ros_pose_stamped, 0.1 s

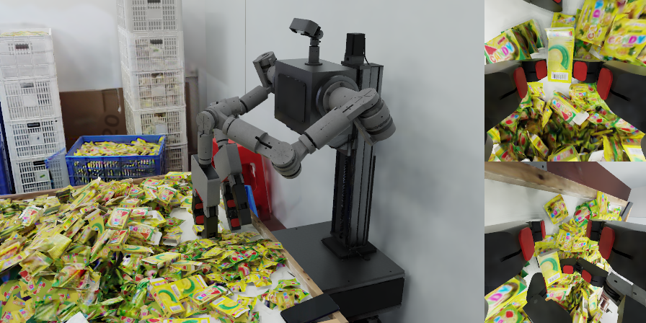R 357 159 52, -1 58 -81, -1 81 58, 106. L 484 137 28, -2 -17 -98, 1 98 -17, 28. Camera 903 1675 883, -32 -88 -34, -94 34 0
right_pose: {position: {x: 0.3574, y: 0.1590, z: 0.0521}, orientation: {x: 0.006, y: -0.952, z: -0.305, w: 0.003}}
right_gripper: {position: 0.1060}
left_pose: {position: {x: 0.4840, y: 0.1372, z: 0.0276}, orientation: {x: -0.004, y: -0.996, z: 0.087, w: 0.010}}
left_gripper: {position: 0.0284}

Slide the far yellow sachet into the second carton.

right_pose: {position: {x: 0.3616, y: 0.1561, z: 0.0525}, orientation: {x: 0.005, y: -0.952, z: -0.306, w: 0.002}}
right_gripper: {position: 0.1057}
left_pose: {position: {x: 0.4830, y: 0.1303, z: 0.0291}, orientation: {x: -0.002, y: -0.996, z: 0.089, w: 0.010}}
left_gripper: {position: 0.0188}
